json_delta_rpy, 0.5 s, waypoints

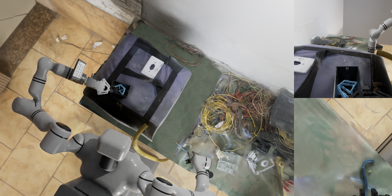R 183 -391 24, 0 0 -100, -69 73 0, 17. L 287 189 416, 15 -88 -45, -99 -17 1, 1. Camera 124 -112 1520, 19 11 -98, 46 -89 -1

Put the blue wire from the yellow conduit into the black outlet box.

{"right": {"position": {"x": -2.0, "y": -0.3, "z": -14.1}, "rotation": {"roll": 0.2, "pitch": 0.1, "yaw": 0.0}, "grip": 0.29}, "left": {"position": {"x": 0.0, "y": 0.0, "z": -0.1}, "rotation": {"roll": 0.0, "pitch": 0.0, "yaw": -0.1}, "grip": 0.00}}
